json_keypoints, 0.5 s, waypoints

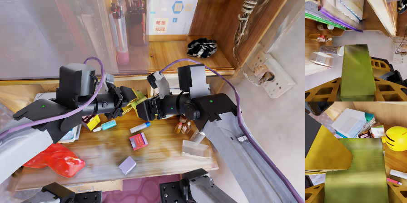R 241 -60 416, 42 73 -54, 65 -65 -39, 57. L 256 -26 425, 40 -79 -46, 12 -45 89, 24. Camera -40 -34 807, 60 -11 -79, -11 -99 6
{"right": {"points": [190.4, -148.3, 480.2, 215.6, -35.0, 431.1, 265.7, -85.6, 400.9]}, "left": {"points": [208.1, 68.9, 479.6, 259.1, -36.0, 444.0, 253.8, -16.4, 405.4]}}

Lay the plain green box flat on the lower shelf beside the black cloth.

{"right": {"points": [190.0, -148.5, 482.8, 220.1, -39.5, 431.3, 262.4, -82.3, 406.5]}, "left": {"points": [207.8, 68.8, 479.0, 258.1, -35.2, 441.6, 253.8, -18.4, 408.1]}}
